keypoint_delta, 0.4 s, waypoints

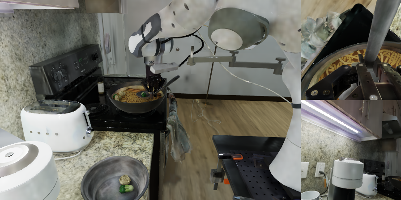R 17 372 882, 2 100 -1, -85 1 -53, 19. Camera 491, 0 41 91, 100 0 0

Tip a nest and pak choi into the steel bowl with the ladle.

R511518503460499514495498531
